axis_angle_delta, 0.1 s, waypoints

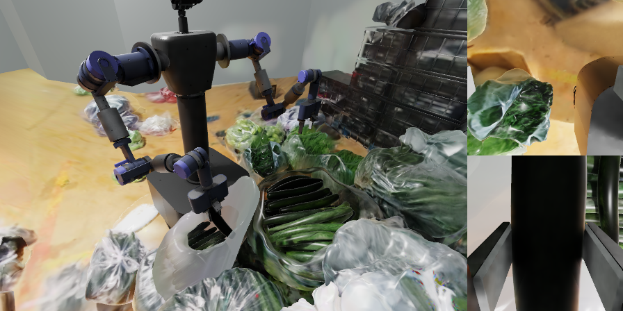R 488 -276 678, 4 10 -99, -6 -99 -10, 40. L 417 463 788, 0 -1 -100, -4 -100 1, 90. Camera 1011 -644 1411, -61 55 -56, 67 74 0

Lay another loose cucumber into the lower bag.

right position: 0.5 0.2 -7.4; rotation: -0.30 0.88 -0.37 1.0; gripper: 0.0
left position: 0.0 -0.1 0.0; rotation: -0.64 -0.08 -0.77 0.1
